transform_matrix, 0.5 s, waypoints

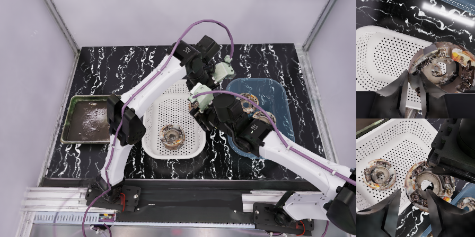R 264 15 237, 60 66 -45, 79 -57 22, 41. L 347 23 205, 16 -33 -93, -90 -43 0, 18. Camera -161 -2 973, 47 10 -88, 13 -99 -4
right matrix: 0.114 0.794 0.597 0.264 0.489 -0.568 0.662 0.015 0.864 0.216 -0.454 0.237; gripper: 0.041
left matrix: 0.401 -0.902 0.159 0.347 -0.841 -0.431 -0.327 0.023 0.364 -0.003 -0.931 0.205; gripper: 0.018

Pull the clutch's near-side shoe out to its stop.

right matrix: 0.121 0.793 0.596 0.264 0.498 -0.568 0.655 0.014 0.859 0.218 -0.464 0.230
left matrix: 0.412 -0.898 0.156 0.349 -0.840 -0.440 -0.316 0.022 0.353 -0.001 -0.936 0.200; gripper: 0.000
